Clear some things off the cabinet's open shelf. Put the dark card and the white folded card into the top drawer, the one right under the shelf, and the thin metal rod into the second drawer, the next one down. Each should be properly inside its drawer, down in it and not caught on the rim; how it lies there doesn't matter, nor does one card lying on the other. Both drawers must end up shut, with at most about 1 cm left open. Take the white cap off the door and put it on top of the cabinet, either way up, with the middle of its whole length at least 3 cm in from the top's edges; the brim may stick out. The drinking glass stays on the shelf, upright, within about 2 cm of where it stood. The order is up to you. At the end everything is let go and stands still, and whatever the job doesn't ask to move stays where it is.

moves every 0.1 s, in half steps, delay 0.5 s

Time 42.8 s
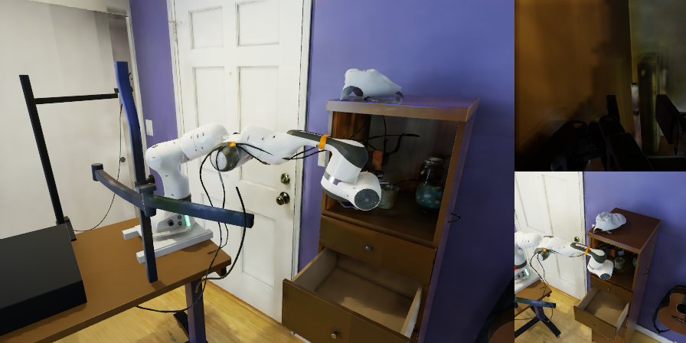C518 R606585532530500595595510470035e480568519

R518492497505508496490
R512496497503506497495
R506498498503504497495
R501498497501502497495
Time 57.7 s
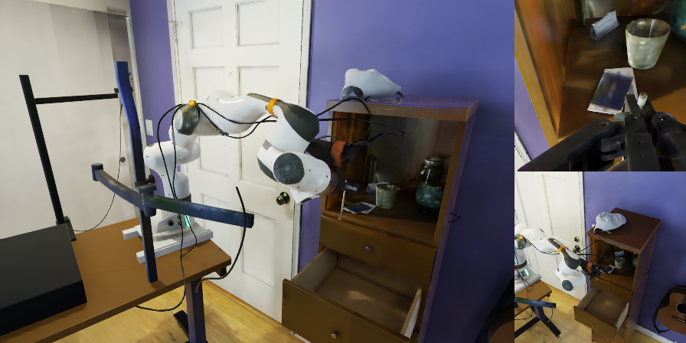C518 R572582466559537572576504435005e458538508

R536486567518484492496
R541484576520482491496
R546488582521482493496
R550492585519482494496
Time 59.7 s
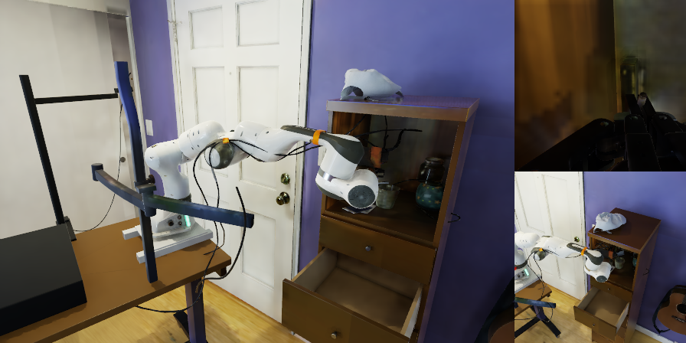C518 R605581520537502593593506463005e478565515

R540504498503514492496
R535500485501514491496
R526496480498514490496
R521494478498512490496
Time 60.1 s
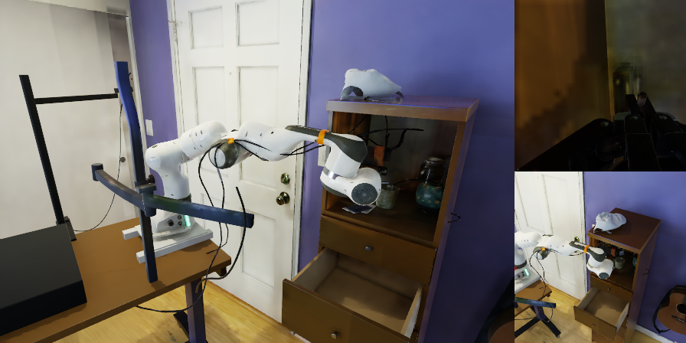C518 R612582528539501592592507461005e480566518

R511494476499510492496e497500493
R505494472499508494496
R499494468500506496496
R495498467
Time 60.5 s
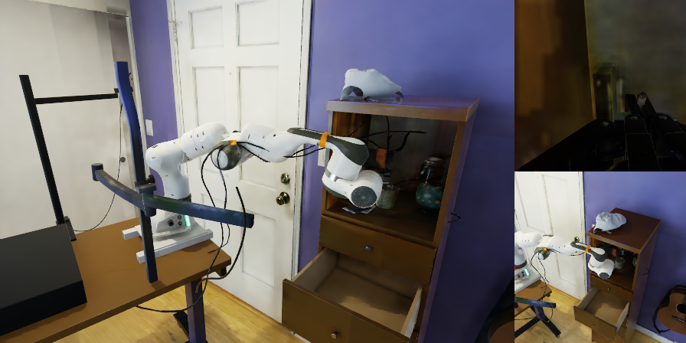C518 R617583527545499589589505455005e481567519

R496500480
R499502492
R509502507499502498496
R518502516497504497496
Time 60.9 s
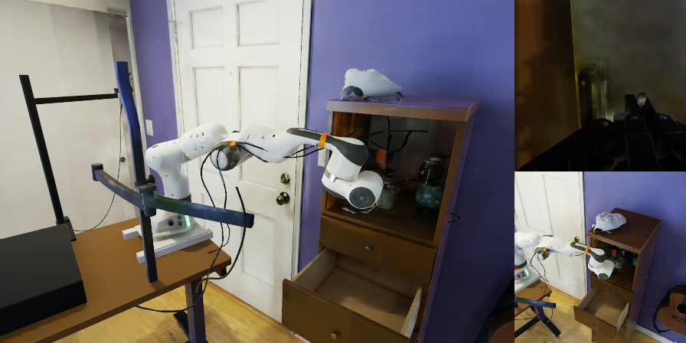C518 R618582523549498587587502451005e480567519

R526500519497506497496
R532502523495508498496
R524500520495506498496
R517500514
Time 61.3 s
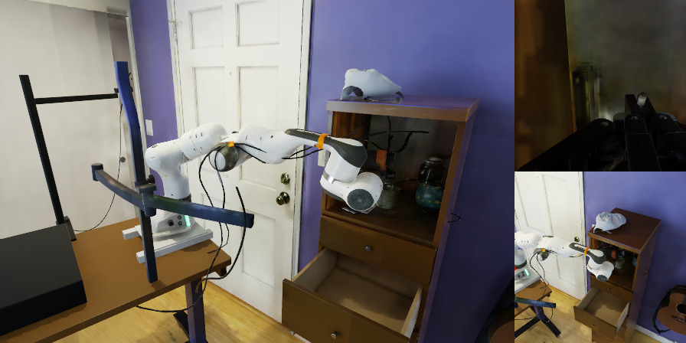C518 R617582519550498587587502450005e480567518

R504498500
R496496486
R492496477
R490498472
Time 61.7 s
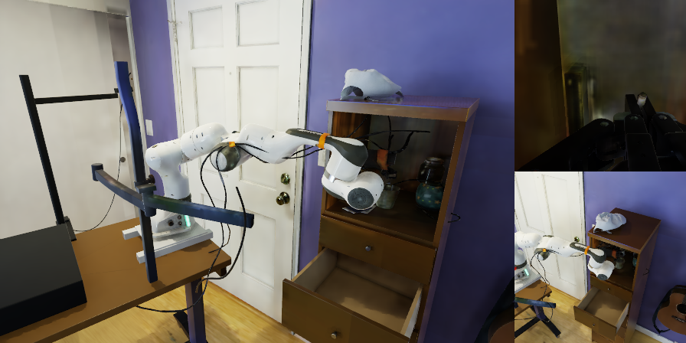C518 R621583521552499585585501448005e480567519

R487498471499502498496
R484502474e491492489
R487502486
R486502488
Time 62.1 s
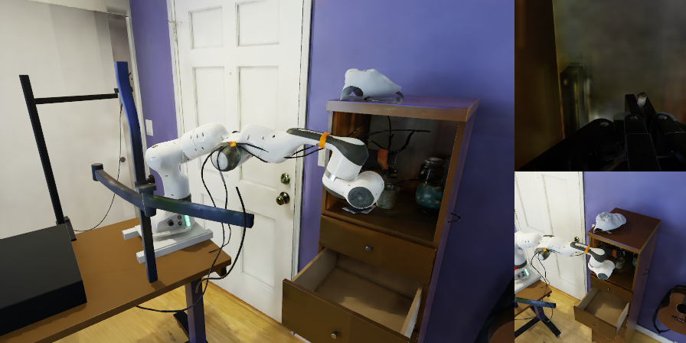C518 R621583521553499585585500447005e480567519

R486502493
R485502491499498498496e495492493
R483502490e494494492
R482502488
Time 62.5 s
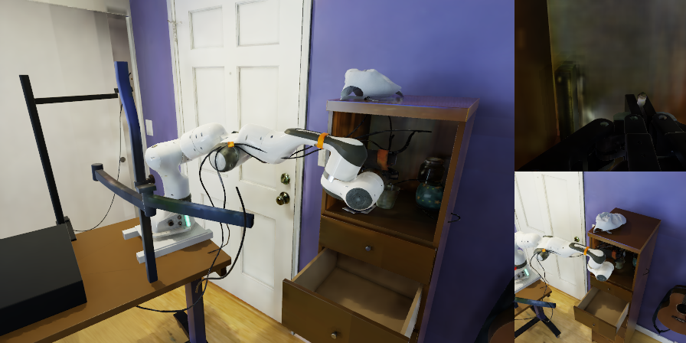C518 R620582515555499583583500445005e479567517

R482502488
R482502495
R485504500
R487504506
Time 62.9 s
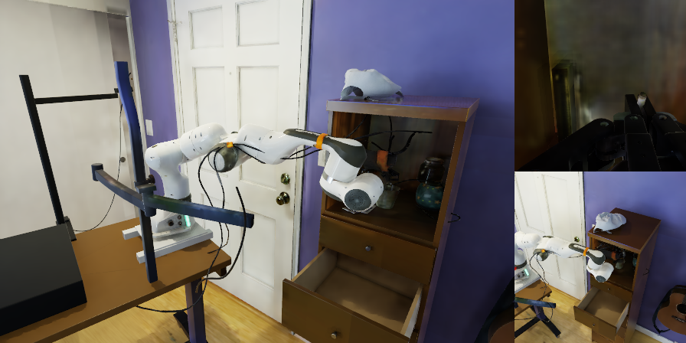C518 R620582513556499583583500444005e479567516

R489504509
R489502509
R489502509
R492504506
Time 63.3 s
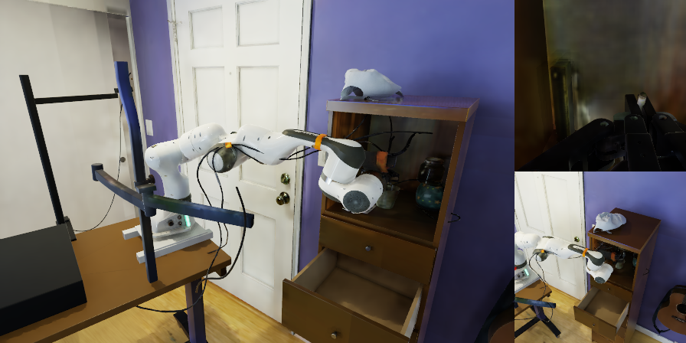C518 R619582511557499582582500443005e478567516

R493502505
R496502502
hold
hold
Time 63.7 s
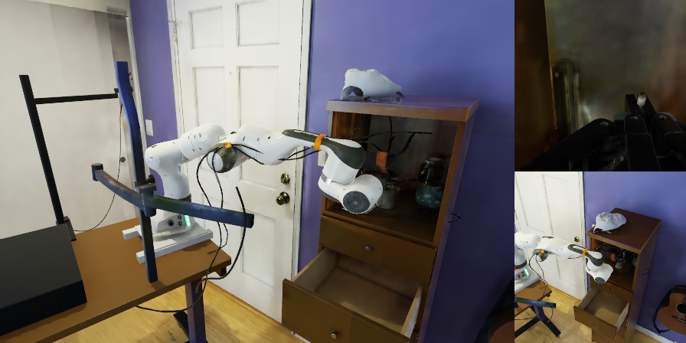C518 R618582511556499583583500444005e478568515

hold
hold
R485484511502494504496
R471470523501488506496
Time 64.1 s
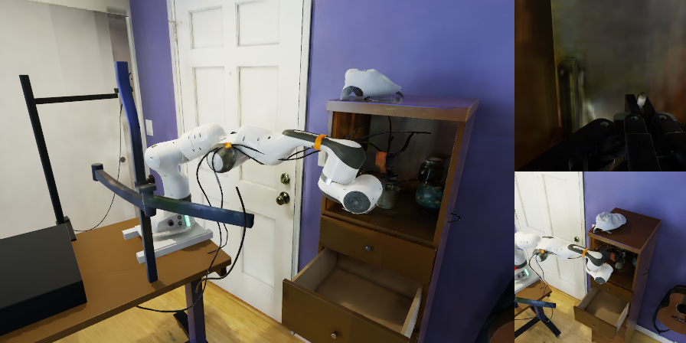C518 R617583512555499584584499445005e478568515

R445462515498484510496
R425458502495482513496
R424460491496484515496
R424472465492490517496
R428486448490496517496
R427498438486500519496
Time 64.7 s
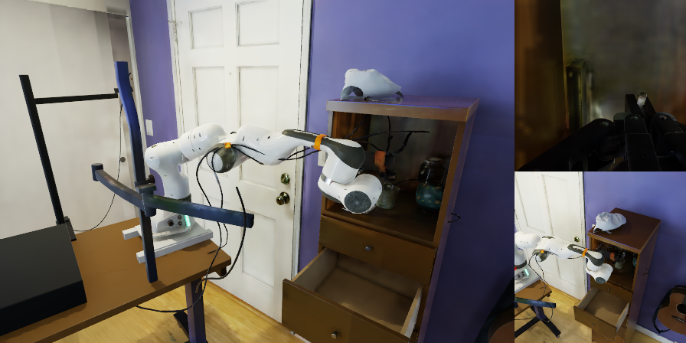C518 R614581514550499586586499450005e477566515

R444500450489502516496
R447500447487504516496
R449502443484506518496
R447506438481508517496
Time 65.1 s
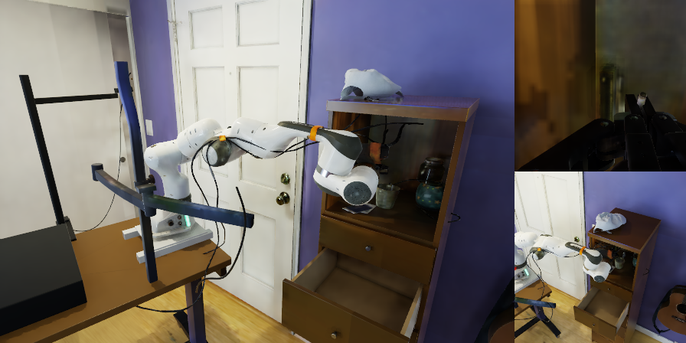C518 R603576510543504590590500457005e474560512

R455502445483508516496
R457500451485508515496
R464500457486508513496
R469500463488508512496
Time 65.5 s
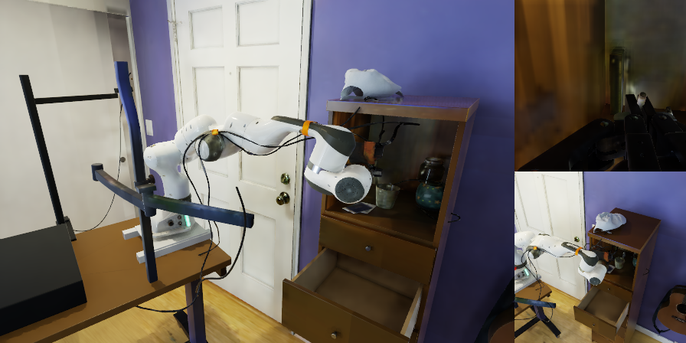C518 R595578501544512589590502456005e470555509

R473500468489506509496
R477500473491506508496
R482498477491506508496
R483498481492506508496
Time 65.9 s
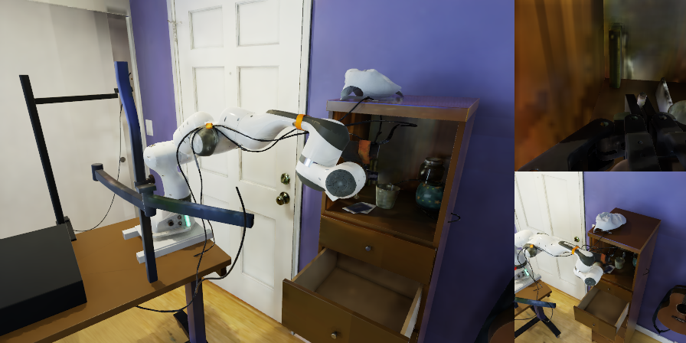C518 R589579492545521586588503453005e467552508

R484496483492506506496
R486496482492506506496
R486496482492506506496
R489496485493506505496
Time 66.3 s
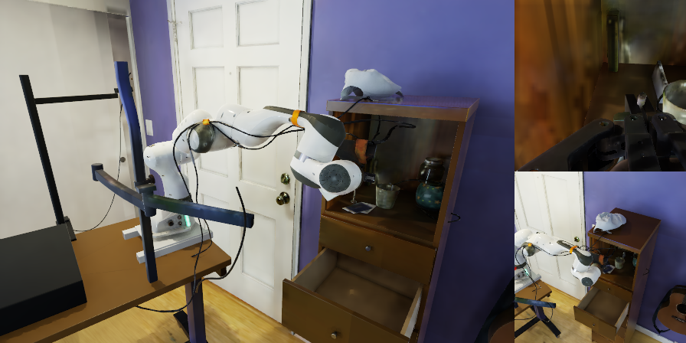C518 R586580488546527585587504451005e466550507

R493494488494504502496
R497494493496504502496
R498494494
R498494496
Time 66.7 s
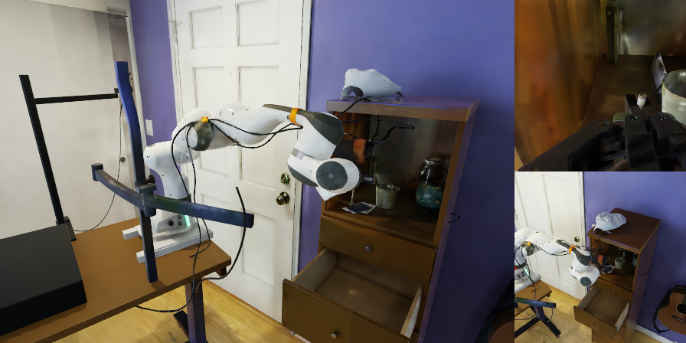C518 R584581485547530583587504450005e465548507

R498494496
R498494496
R502496499
R504498500
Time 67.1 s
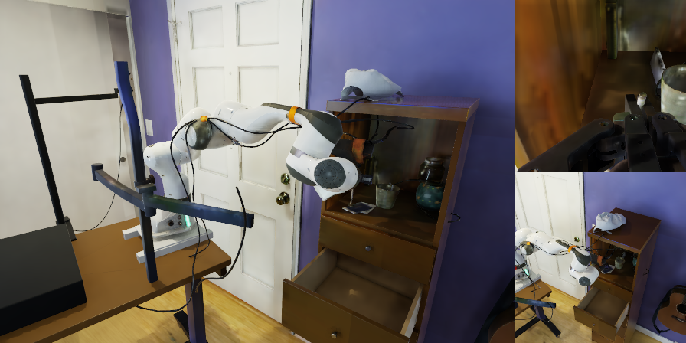C518 R583581484547531583586504450005e464547507

R505500502
R507502501
R506504499
R504502498
hold
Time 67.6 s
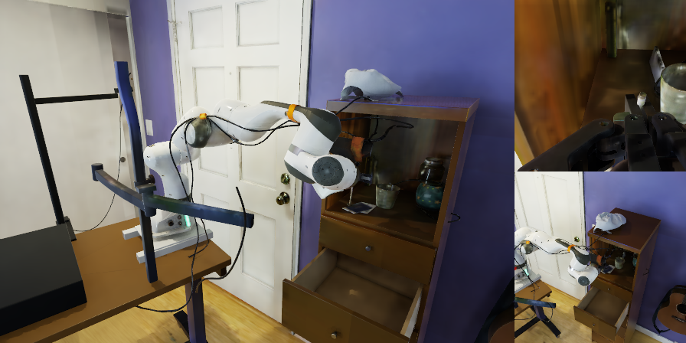C518 R582580484547532582586504449005e464546508

hold
hold
hold
R524492520507500495496
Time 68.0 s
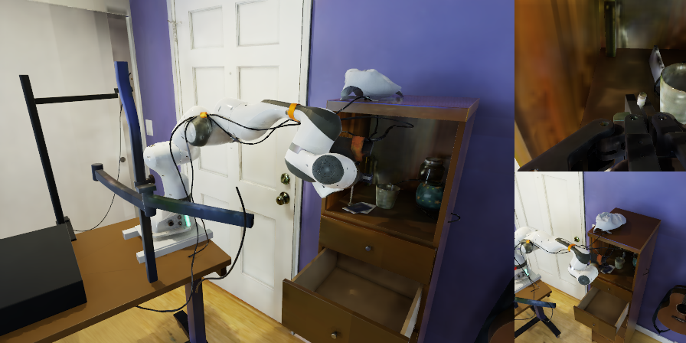C518 R583580484548532582586504448005e464545509

R544486542513500490496
R553486553516500487496
R564488564518498486496
R568490567520498485496
R562490558520498485496
R564490557520500485496
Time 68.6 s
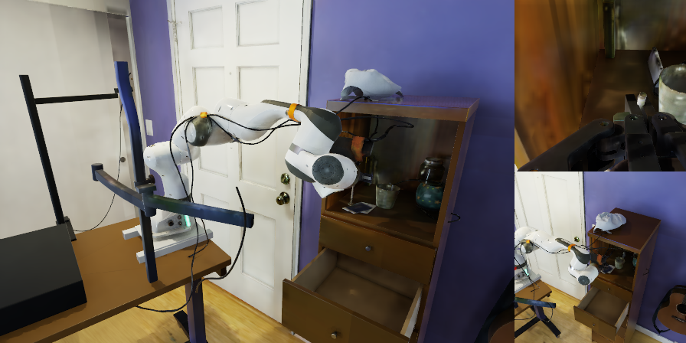C518 R584579486549530582585504448005e465546509

R568486556521500482496
R562486547519500483496
R568488547515502485496
R575488544512504486496
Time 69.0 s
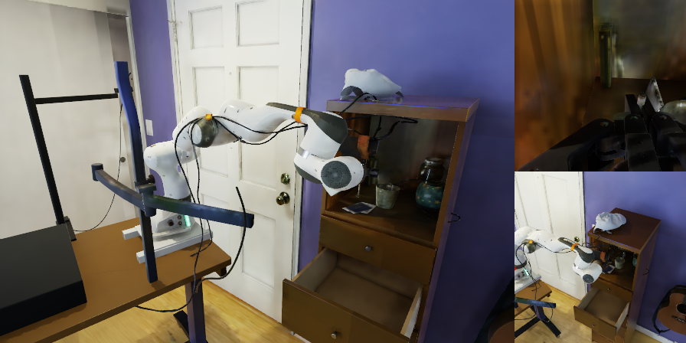C518 R594577496550520585586502449005e468547511

R566490532508504488496
R573490532504506489496
R579492531502510490496
R565492520503508492496
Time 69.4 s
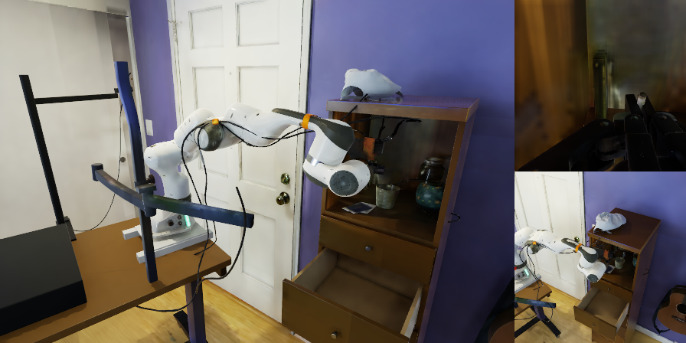C518 R602575505551509586586501449005e471550514

R572494521503510492496
R579496521503512492496
R582498504503520488496
R579502492506524484496
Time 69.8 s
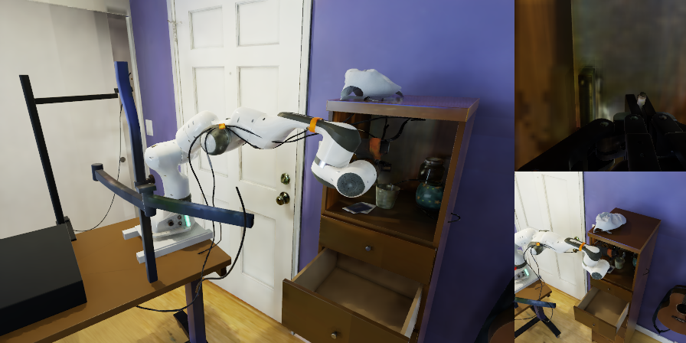C518 R612574512554505584584498446005e475553516

R555500485505518487496
R530498483504510489496
R518510490504504494496
R515520494502502495496
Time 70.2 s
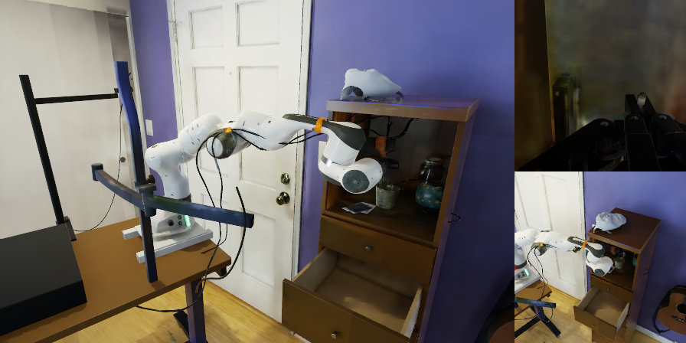C518 R623574516560504580580495440005e478557519

R513530494
R512536497
R507530501503498497496
R501522508503496497496
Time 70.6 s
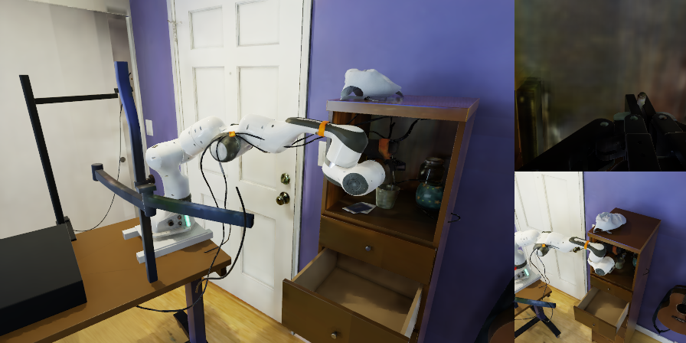C518 R628576515566501575575493435005e480560521

R496510515505492496496
R487500521505488496496
R480496524506486498496
R474498524506486498496
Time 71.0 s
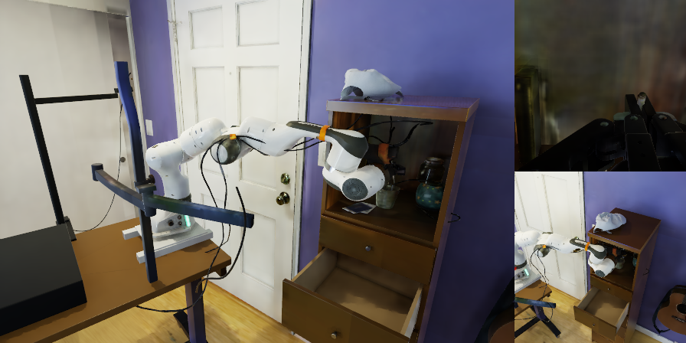C518 R629581515566502575575492435005e480562521

R468500522504486500496
R463500520504486500496
R467496514504488500496
R472492510503490501496
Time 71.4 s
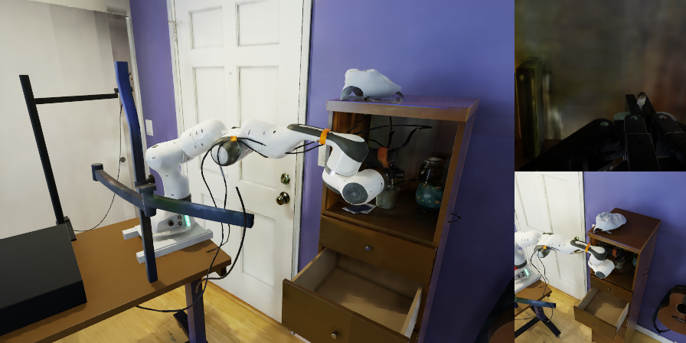C518 R628582517564501577577493436005e480563520

R483490512503490501496
R491490515502490499496
R495492513503490501496
R495494509503492501496
